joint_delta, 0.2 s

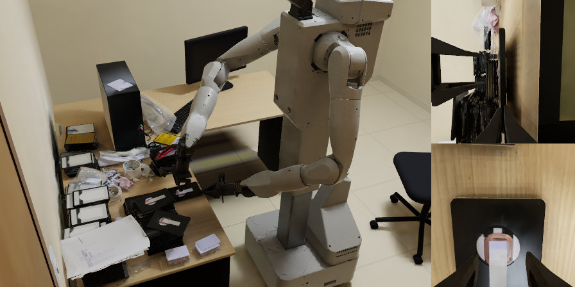R joints -55 -22 90 66 -124 -29 -54, 624 -24 49, 19 0 -98, -1 -100 -1, 45. L joints 11 25 -65 -70 -44 24 -35, 519 13 15, 94 -33 -8, -9 0 -100, 3. Torso joints -169. Base. Head 0 50. Camera 1000 1489 1349, -28 -77 -56, -94 34 0

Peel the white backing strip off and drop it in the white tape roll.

R509509507483505500510499 L500500500500500500500497 B500500500 E500500
